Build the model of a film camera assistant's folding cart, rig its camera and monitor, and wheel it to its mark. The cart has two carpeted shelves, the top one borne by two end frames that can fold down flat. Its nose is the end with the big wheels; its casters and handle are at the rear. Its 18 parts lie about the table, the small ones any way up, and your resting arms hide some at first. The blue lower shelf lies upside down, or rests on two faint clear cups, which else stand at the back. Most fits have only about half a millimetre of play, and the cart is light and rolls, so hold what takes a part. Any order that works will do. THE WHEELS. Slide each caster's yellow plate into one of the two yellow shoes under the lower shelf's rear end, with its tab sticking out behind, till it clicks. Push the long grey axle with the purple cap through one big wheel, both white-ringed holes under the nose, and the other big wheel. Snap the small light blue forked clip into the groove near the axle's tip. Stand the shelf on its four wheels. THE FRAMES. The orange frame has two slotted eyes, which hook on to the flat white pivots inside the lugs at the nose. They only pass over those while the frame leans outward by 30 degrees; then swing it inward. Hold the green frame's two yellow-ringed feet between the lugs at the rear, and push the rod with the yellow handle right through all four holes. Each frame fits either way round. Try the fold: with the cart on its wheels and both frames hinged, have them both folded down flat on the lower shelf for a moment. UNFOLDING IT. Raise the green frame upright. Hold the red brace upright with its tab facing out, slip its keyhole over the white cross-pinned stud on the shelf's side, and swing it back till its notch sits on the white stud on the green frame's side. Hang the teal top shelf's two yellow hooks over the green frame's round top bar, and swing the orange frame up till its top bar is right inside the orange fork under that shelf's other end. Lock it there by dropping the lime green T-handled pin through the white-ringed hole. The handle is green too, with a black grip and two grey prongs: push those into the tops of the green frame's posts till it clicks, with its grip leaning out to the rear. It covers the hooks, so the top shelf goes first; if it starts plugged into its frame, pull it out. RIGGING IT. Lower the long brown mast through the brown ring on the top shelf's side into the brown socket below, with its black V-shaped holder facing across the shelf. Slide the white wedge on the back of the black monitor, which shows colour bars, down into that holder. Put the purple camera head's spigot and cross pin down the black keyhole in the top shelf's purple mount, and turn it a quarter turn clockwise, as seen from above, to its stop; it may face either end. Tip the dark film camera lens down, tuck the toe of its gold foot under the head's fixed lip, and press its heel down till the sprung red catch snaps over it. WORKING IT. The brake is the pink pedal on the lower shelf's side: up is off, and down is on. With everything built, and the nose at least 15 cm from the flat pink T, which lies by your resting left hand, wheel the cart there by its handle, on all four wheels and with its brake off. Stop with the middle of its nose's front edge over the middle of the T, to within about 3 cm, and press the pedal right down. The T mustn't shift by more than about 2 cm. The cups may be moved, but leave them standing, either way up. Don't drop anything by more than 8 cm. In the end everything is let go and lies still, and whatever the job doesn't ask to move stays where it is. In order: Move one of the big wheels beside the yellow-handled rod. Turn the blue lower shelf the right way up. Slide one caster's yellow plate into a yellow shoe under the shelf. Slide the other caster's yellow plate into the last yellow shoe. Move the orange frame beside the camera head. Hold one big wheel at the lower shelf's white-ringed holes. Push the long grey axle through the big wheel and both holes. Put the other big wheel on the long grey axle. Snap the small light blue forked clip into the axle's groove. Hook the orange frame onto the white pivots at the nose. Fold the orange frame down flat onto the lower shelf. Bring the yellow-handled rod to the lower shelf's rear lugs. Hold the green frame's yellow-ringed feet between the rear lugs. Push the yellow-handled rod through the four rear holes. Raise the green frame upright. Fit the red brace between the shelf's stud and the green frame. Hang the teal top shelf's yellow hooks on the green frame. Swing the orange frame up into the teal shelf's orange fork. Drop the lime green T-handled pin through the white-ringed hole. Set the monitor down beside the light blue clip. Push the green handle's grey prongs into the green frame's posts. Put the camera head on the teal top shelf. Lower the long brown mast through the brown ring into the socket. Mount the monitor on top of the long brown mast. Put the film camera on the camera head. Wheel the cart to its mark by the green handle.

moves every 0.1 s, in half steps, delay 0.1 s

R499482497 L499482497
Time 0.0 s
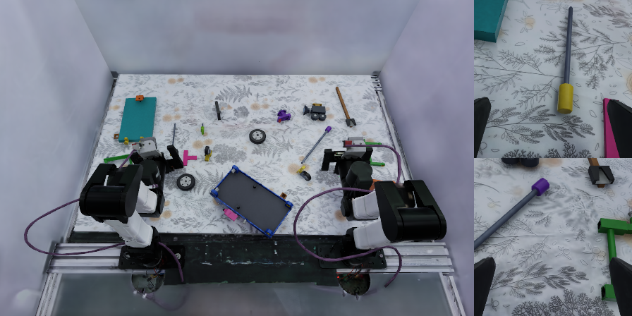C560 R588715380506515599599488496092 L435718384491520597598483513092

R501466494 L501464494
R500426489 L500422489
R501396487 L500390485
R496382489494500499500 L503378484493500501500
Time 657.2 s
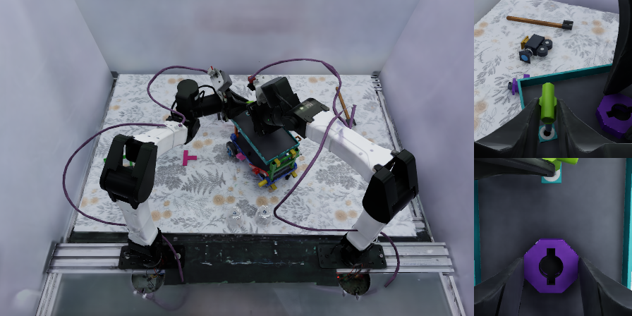C560 R516687386462570560584499554042 L512674398595501533533498405012

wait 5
L498502504
L498502504
L498502504
hold
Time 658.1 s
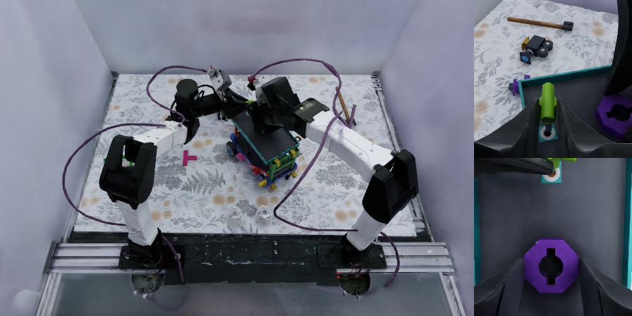C560 R516687386462570560584499554042 L511673399594500533533498406012

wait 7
L502504501
L502504501
L502504501
L502506501
L504510502
L504508502
L504510502
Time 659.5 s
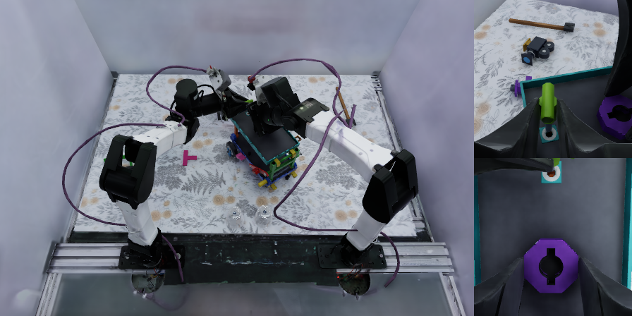C560 R516687386462570560584499554042 L511673399594500533533498406012

L503508499
L503506499
L503506499
L503506499
L503506499
L503506499
L503504497
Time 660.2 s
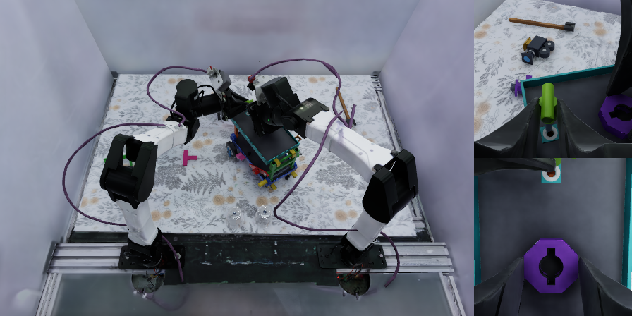C560 R516687386462570560584499554042 L511674399594500533533498406012

L502502496
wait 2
L501508498
L501514498
L501518498
L501524498
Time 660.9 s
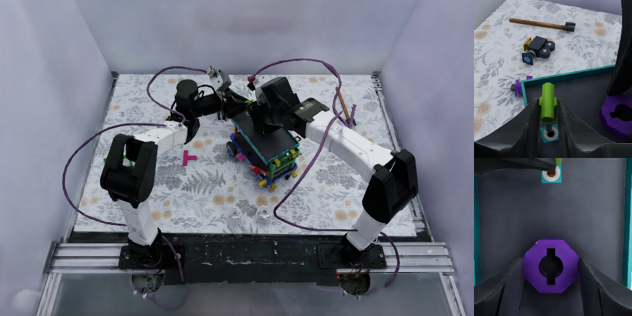C560 R516687386462570560584499554042 L511674399594500533533499406012

L501528498
L499528497
L499530497
L501536498
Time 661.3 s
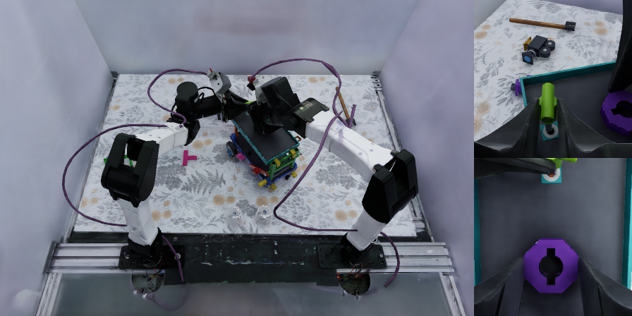C560 R516687386462570560584499554042 L511675399594498533533500405012

L500534500
L499534502492498503490
L499534502492498503490
L499534502492498503490
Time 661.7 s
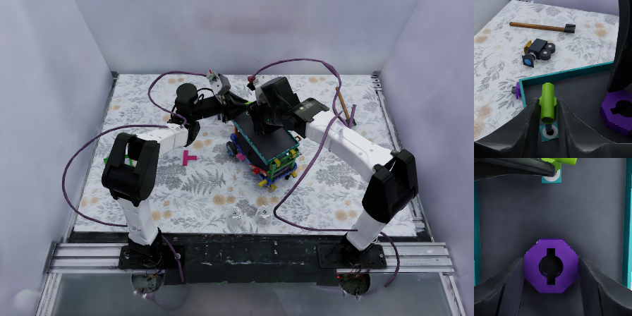C560 R516687386462570560584499554042 L512675399595497532532502405012

L499534502492498503490
L497534501489498504490
L499534502489498504490
L498534504489498504490
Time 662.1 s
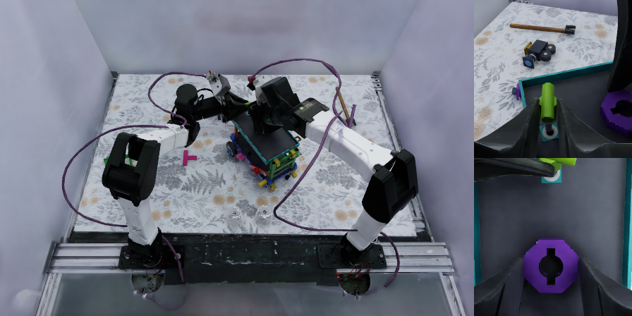C560 R516687386462570561584499554042 L512675398595496532532502405012

L498532504489498504490
L499532502489498504490
L499532502489498506490
L497532501489498506490
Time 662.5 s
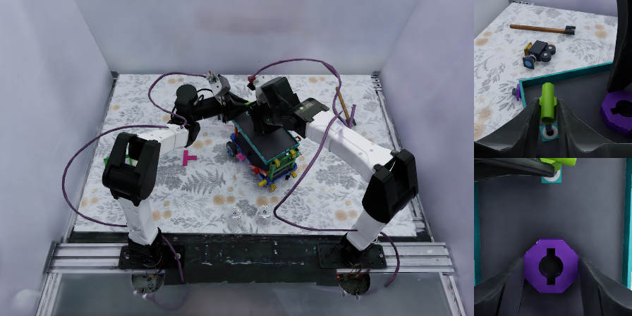C560 R516687386462570561585499553042 L512675398595496532532503405012

L499532502489498506490
L497532501489498506490
L499532502489498506490
L499532502489498504490
L497530501489498504490
L499530502489498504490
L497526501489498506490
L499518502489498506490
L499512502489498506490
L499502502489498504490
L499496502489498504490
L497490501489498504490
L497490501491498505490
L497490501492498503490
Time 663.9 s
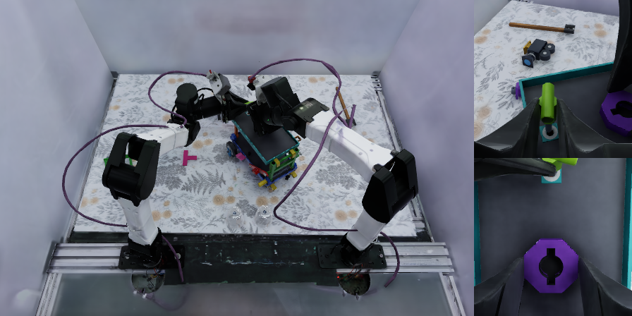C560 R516687386462570561585499553042 L512675399595498532532500405012

L497490501495498502490
L498476499
L501462498510500498490
L501456498512500497490
